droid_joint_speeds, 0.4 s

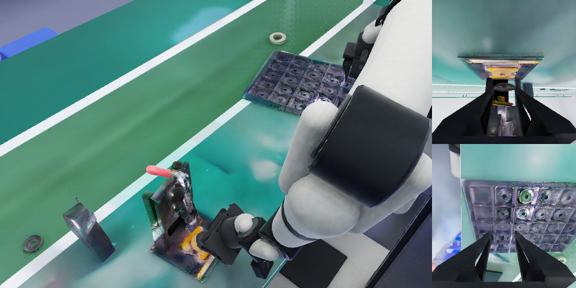R joints -73 89 -106 -133 -18 22 -47, 216 -254 113, 0 0 -100, 96 29 0, 44. L joints -60 91 -120 -112 -99 26 -21, 225 367 60, 62 13 -78, -18 98 2, 39. Camera -41 650 762, 44 -52 -73, -76 -65 0

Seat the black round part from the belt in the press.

[-0.02, -0.01, -0.03, 0.00, -0.01, 0.01, 0.00, 0.52, 0.24, -0.07, 0.24, 0.06, 0.02, 0.00, -0.02, 0.69]
